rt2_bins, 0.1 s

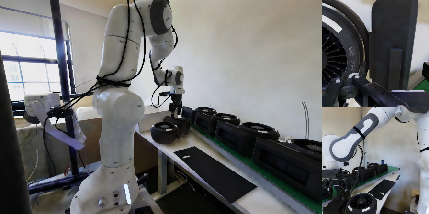R 474 307 133, 0 1 -100, 91 42 0, 85. Camera -75 -438 381, 48 85 -20, 87 -49 1

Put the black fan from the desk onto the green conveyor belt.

0 128 128 126 128 128 128 10
